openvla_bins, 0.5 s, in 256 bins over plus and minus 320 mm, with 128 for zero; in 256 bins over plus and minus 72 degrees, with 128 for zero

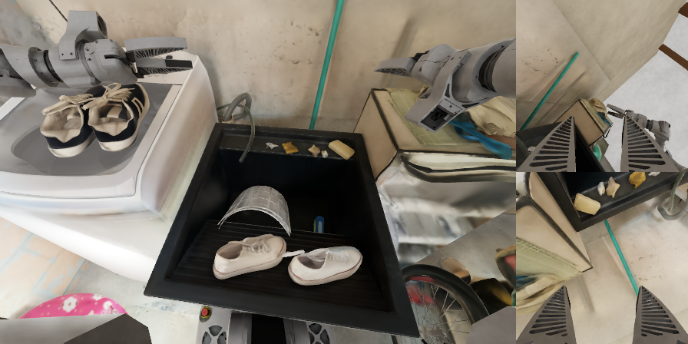R 345 -219 500, 9 -35 93, -88 -46 -9, 119. L -166 -259 462, 97 -18 18, 18 3 -98, 79. Base. Head 0 51. Camera 546, -1 -64 -77

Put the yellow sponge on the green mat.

128 128 128 128 128 128 252 125 103 142 101 141 109 173 128 128 128 128 128
